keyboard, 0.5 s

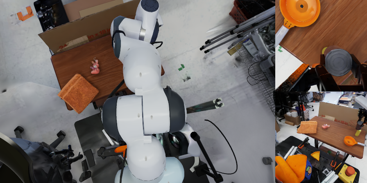R 5 1018 457, -11 99 4, -91 -12 41, 43. Camera 1154, 0 99 17, 100 0 0

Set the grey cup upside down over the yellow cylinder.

> f10 w2 x40
